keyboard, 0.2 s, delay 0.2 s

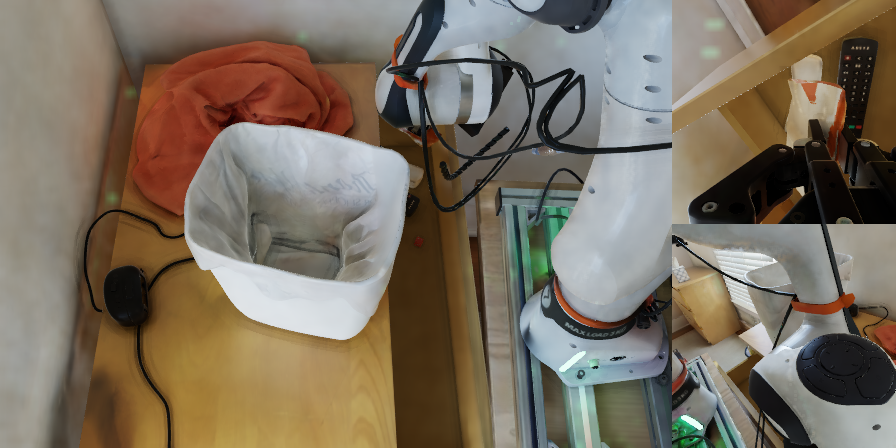R 168 1032 825, -6 98 17, -52 12 -85, 15. Camera 1022, 0 86 51, 100 0 0

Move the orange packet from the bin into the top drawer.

> a1 f17 w2 i1 q3 l1 x14
